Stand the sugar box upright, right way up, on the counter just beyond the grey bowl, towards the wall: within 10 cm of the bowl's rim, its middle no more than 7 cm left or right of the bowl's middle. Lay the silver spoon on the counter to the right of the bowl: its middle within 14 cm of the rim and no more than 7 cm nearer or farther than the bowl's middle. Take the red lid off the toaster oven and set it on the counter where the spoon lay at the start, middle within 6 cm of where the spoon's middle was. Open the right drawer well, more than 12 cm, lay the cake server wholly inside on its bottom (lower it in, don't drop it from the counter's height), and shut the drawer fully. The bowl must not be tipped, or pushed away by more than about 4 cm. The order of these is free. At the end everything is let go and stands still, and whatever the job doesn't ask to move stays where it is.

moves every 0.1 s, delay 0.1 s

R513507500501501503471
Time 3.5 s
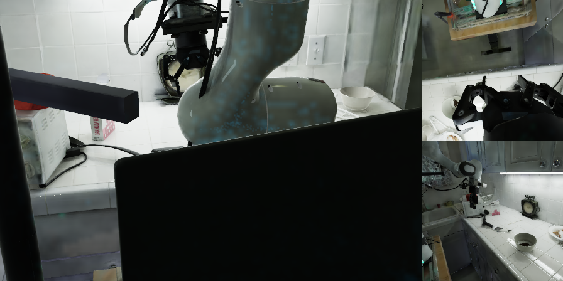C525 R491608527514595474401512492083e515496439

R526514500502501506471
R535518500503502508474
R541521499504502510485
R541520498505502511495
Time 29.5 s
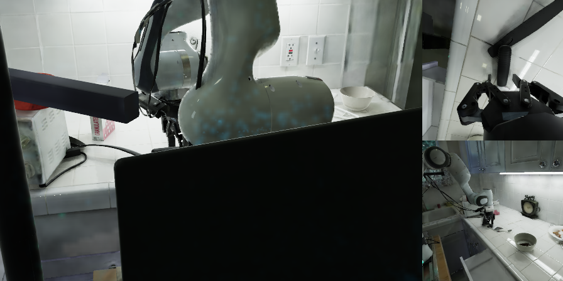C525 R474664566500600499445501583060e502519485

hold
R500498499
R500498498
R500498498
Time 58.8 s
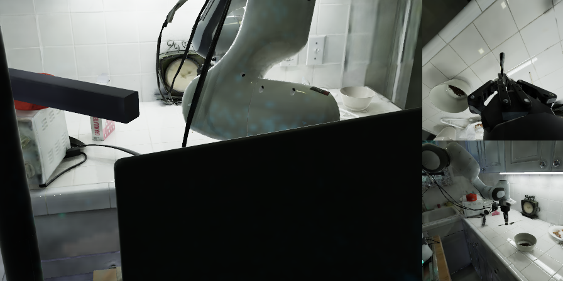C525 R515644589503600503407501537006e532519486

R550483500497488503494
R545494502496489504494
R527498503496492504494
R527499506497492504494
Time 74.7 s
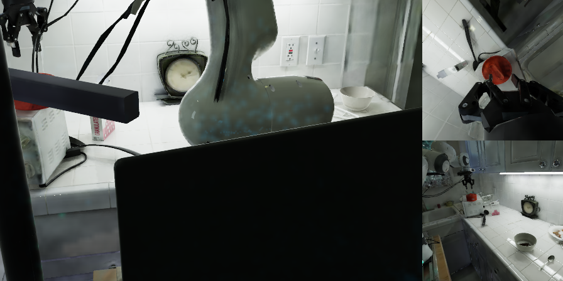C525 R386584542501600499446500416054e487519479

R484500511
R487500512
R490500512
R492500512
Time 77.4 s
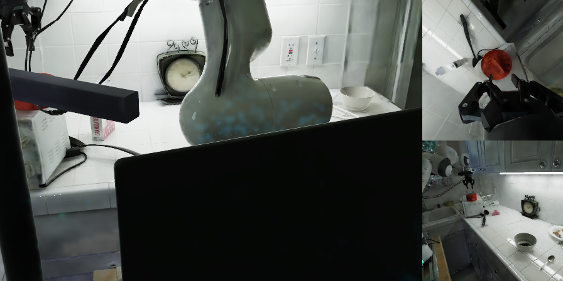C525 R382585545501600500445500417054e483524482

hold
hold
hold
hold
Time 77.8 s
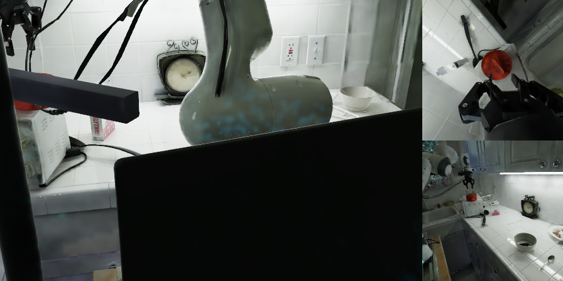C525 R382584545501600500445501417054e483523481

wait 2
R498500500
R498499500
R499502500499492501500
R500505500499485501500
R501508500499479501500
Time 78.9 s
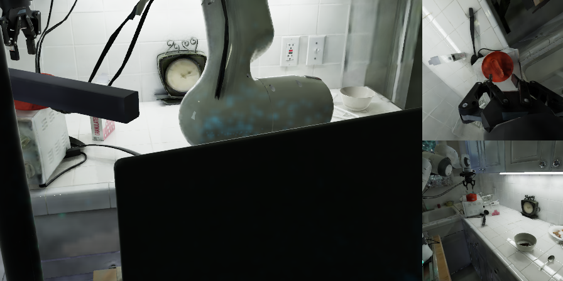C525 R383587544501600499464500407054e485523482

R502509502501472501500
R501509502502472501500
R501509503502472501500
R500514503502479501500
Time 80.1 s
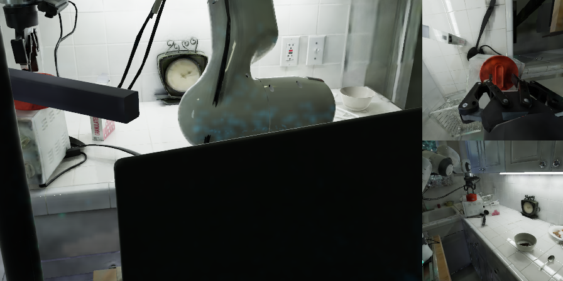C525 R386598544501600499507499400054e489523484

R495507505501497502500
R494506505501497502500
R494504506501497502500
R494502506501497502500
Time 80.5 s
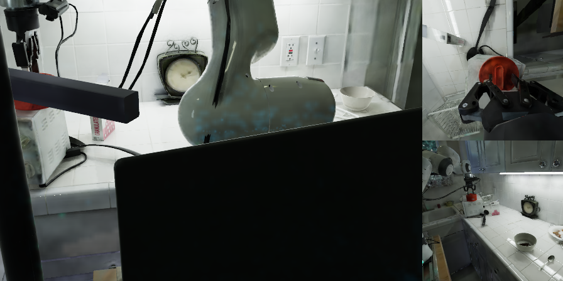C525 R387600543501600499508499400054e489523484

R494502506501497502500
R494502505501498502500
R495502504
R496502503
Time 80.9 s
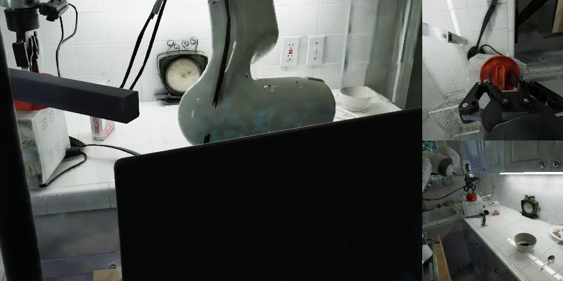C525 R386600544501600500509500400054e489523484

R497501502
R497500501
R498498500
R498498500
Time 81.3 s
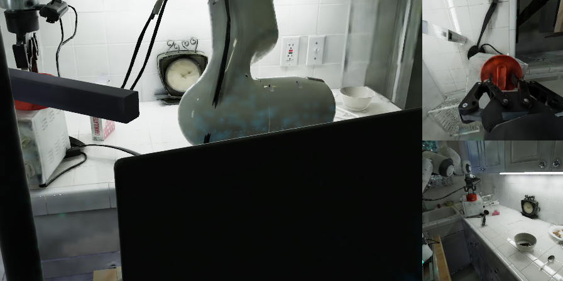C525 R386601545500600500510500400054e489523485

R499498501
hold
hold
hold
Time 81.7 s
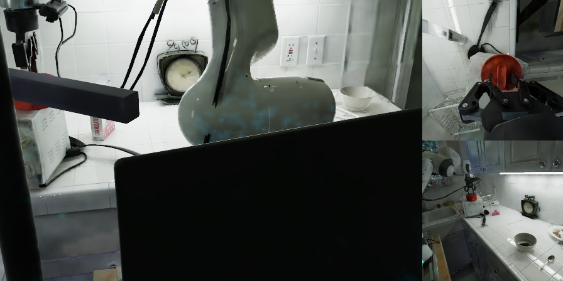C525 R385600545499600500510500400054e489523485

hold
hold
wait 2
R500499499500500499460
R501499499500500499460
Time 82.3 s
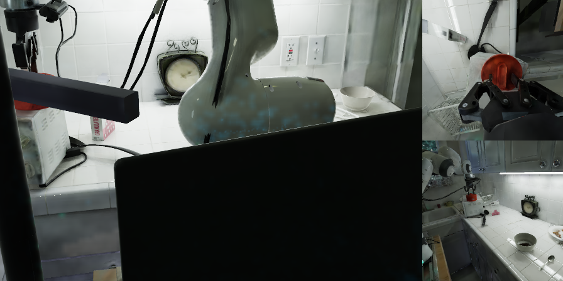C525 R385601545499600500510500400052e489524485

R501499499500500499460
R501500499500500499460
R501500499500500499469
R501500499500500499476
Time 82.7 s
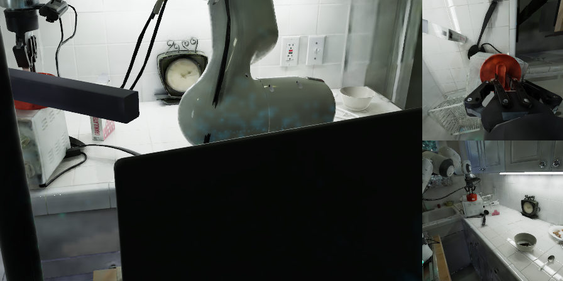C525 R385601545499600500510500400023e489524485

R500500499500500499476
R500500499500500499476
hold
R505482503500501500490
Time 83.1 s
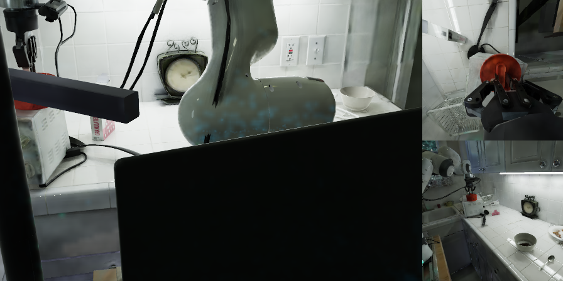C525 R385600545500600500510500401023e489524485

R510465506500503500490
R524464511500509500490
R535470513500515501490
R536481510500516501490
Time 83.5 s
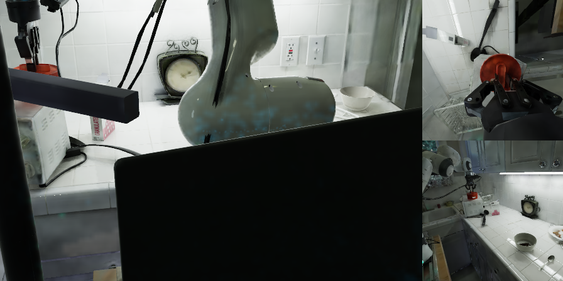C525 R387595547501600500508500400023e489523485

R543491510499519501490
R547498508499521500490
R546501506500520500490
R547502507501522500490
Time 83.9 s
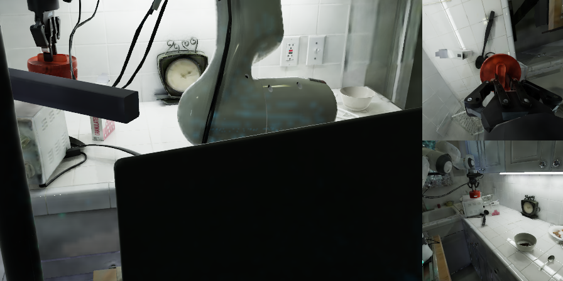C525 R399590554501600499490499401023e495519483

R548503508501523501490
R540503505502520501490
R542505506502521501490
R544507506502522501490
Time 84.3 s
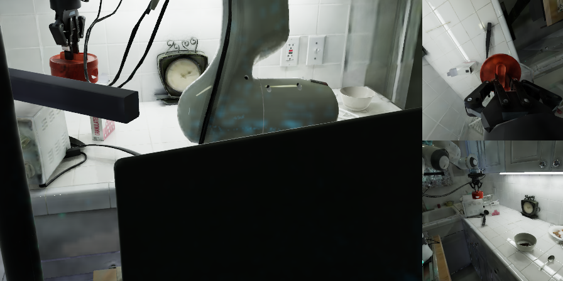C525 R411591558501600499472499404023e500515481

R541508504502521501490
R544510505502521501490
R546511505502522502490
R545512505502521502490
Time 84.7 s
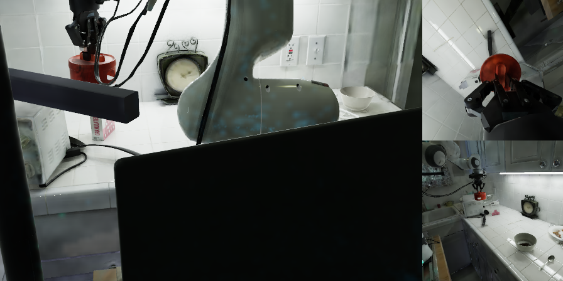C525 R422592562502600499455500411023e504512478

R548513505502521502490
R549515505502522501490
R549516504501522501490
R549517504501522501490
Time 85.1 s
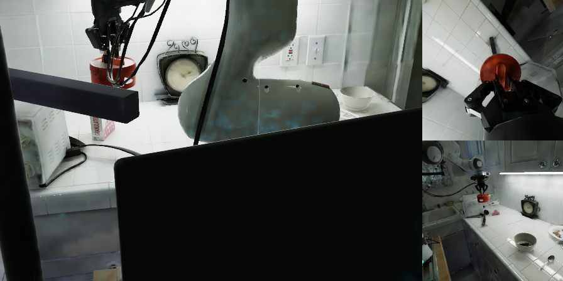C525 R433595566501600499441500419023e508510475

R549518504502522502490
R549518504502522502490
R537513499502517502490
R536513499502518501490
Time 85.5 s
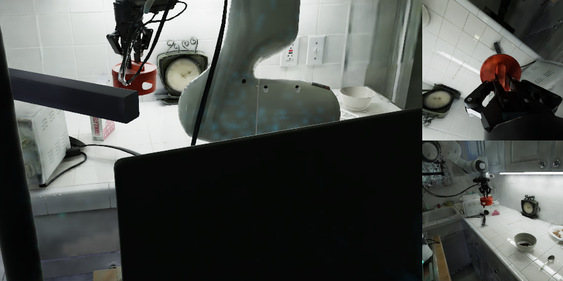C525 R447601571501600498426500432023e511508474

R538514500502519501490
R540515501502520501490
R544517502502522502490
R546518503502523502490
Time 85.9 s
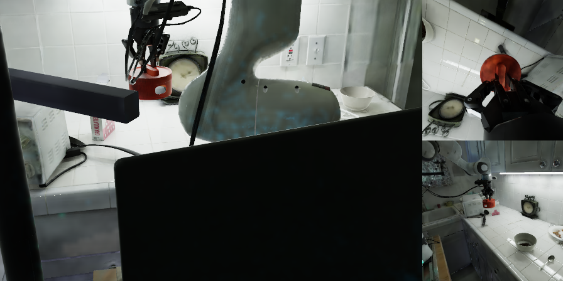C525 R458605573502600498417501444023e513508473

R544517502502522502490
R545517502502523502490
R545517502502523502490
R543516501502522502490
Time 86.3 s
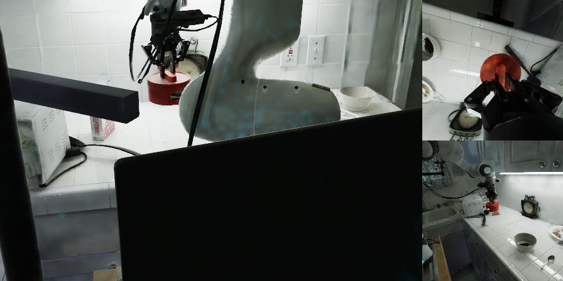C525 R470610577502600498408501461023e516508473

R543517502502522502490
R543518503502523502490
R541518503502522502490
R541520503502523503490
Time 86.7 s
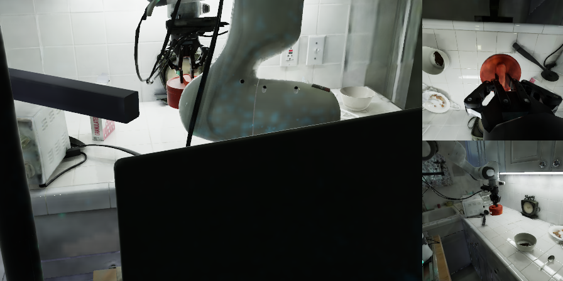C525 R483614580503600498402502479023e518508474

R541522505502524503490
R537522504502522503490
R535527505502524503490
R533532505502525503490
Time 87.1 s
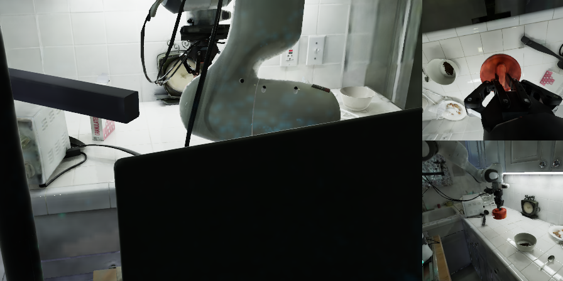C525 R495619583503600499400503498023e521509475

R526529503502522503490
R522536502501516503490
R519541501502510502490
R517544501502507502490
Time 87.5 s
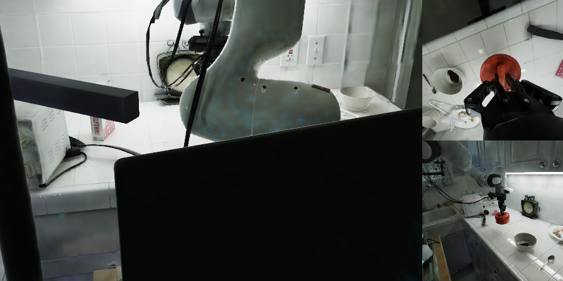C525 R503628585502600498401502514023e523512479

R515537500502506501490
R511534498502505501490
R508529498502504501490
R506526498502504500490
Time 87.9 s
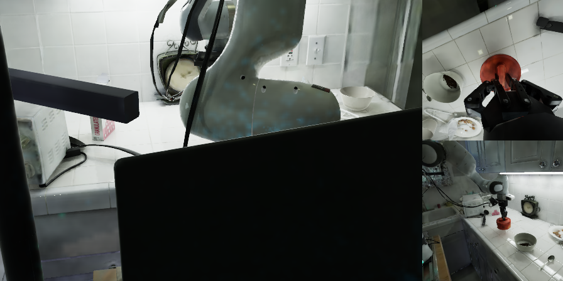C525 R506637586501600498401501516023e524515483

R505523497502504500490
R505520497502504500490
R504517497502504500490
R504514497502504500490
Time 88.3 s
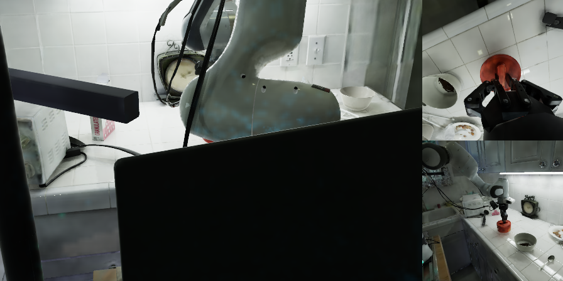C525 R506644586500600498401501516023e525518486

R504513497503504500490
R504513498503504500490
R504513497502504500490
R504511496502504500490
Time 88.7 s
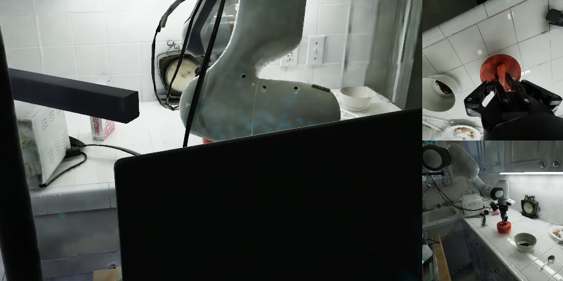C525 R506648586500600498401500517023e526520488

R504508497502504500490
R505505497502504500490
R505503497503504500490
R505503498503504500490
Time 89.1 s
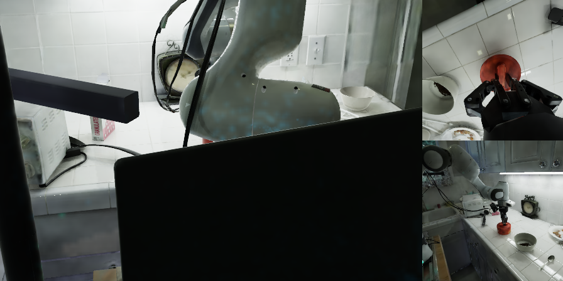C525 R506649586500600498401500517023e526520489

R504503497502503500490
R504502496501503500490
R503501496
R502499497
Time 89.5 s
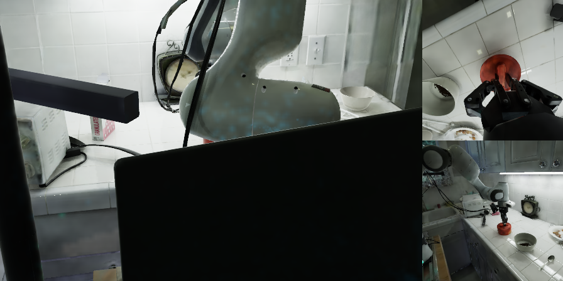C525 R507650586500600499402500519023e526520489

R501499497
R501499497
R501499497
R501499497
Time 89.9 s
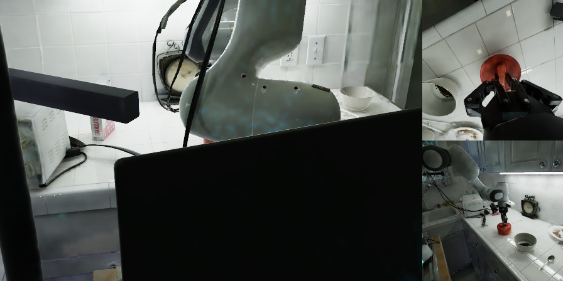C525 R507650586500600500402500520023e526520488

R501499498
hold
hold
hold
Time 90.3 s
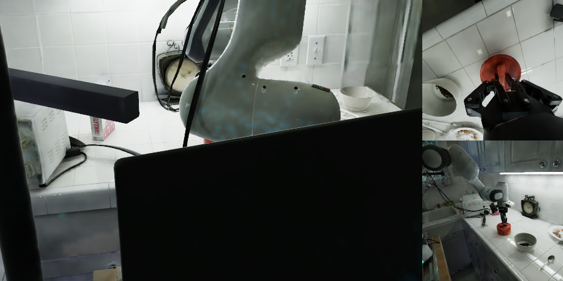C525 R507650585500600500402500520023e526520488

hold
R500499500500499500540
R499499500500499500540
R499499500500499500540
R499499500500499500540
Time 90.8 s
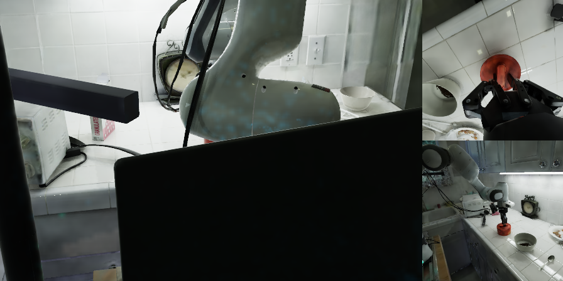C525 R508650585500600500402500520037e526519488

R494480500501499500535
R489462501503499499526
R475447500506500498517
R463440497508500498507
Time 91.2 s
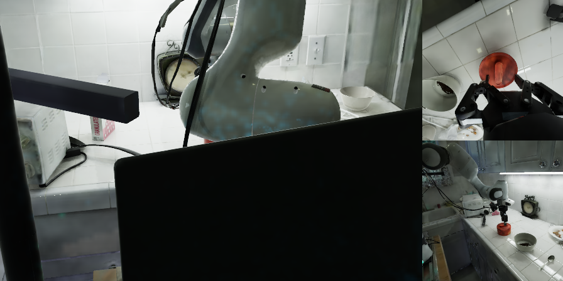C525 R506645587500600503402500519074e525517485

R456449494508501498500
R453461492508501498500
R455472494507502498500
R470485497505502498500
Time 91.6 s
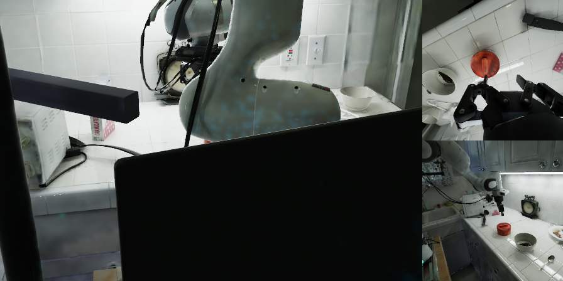C525 R493629586502599511402500518077e520510477

R470490500506502498500
R466492503507502499500
R459491504508502499500
R467493503506501499500
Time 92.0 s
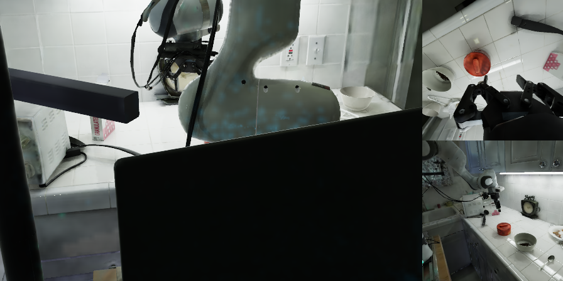C525 R483625585504598517402501519077e516508474

R465491503506501499500
R463490504507501499500
R458488505508502499500
R467491505506502499500
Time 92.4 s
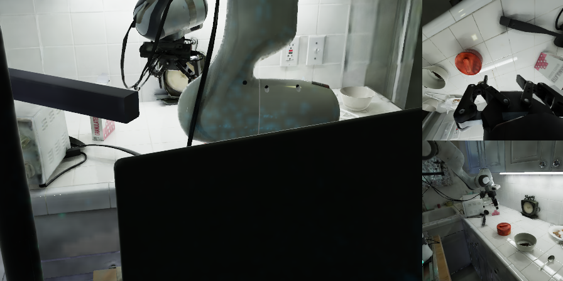C525 R474623585505597522402501518077e513508473

R466490506507502499500
R464489508508501499500
R458488510509501499500
R466491509506501499500
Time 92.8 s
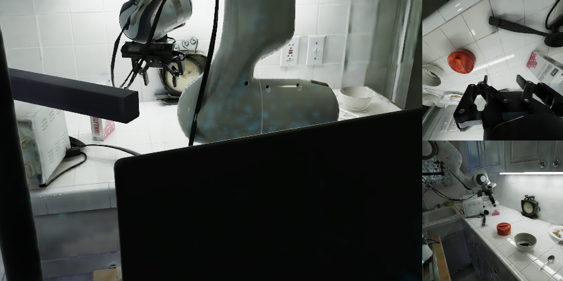C525 R462619584506595529402501519077e510507472

R463490510506502500500
R462490511507502499500
R456489512508502499500
R465494511505502499500
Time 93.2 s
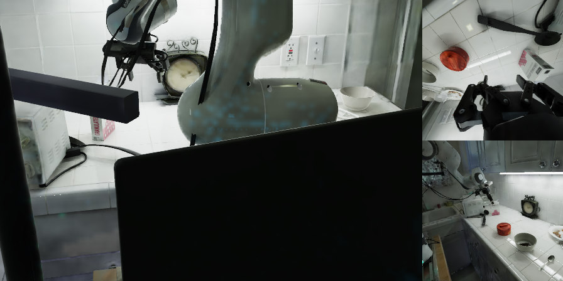C525 R451615584507593536402500518077e506507471

R462497513505502499500
R461499517506502498500
R455500519507502497500
R464502516504502498500
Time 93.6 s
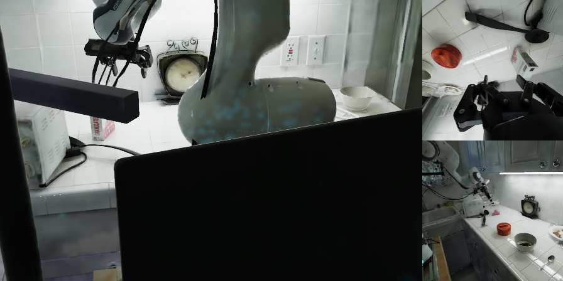C525 R440612585507590543402499518077e503508471

R462504518502502499500
R460505522501503499500
R458505524501503499500
R463507522501503499500
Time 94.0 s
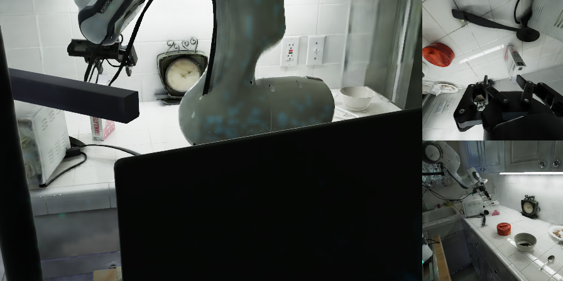C525 R429611587507589546402499518077e499511475

R466509521
R471510521
R474510521
R476509519
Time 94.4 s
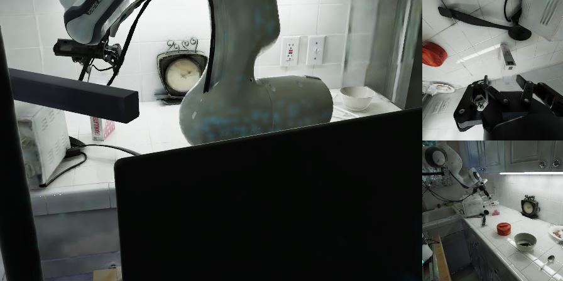C525 R421612589507588546402499518077e494515478

R479509517
R482509516
R484508514
R485508513
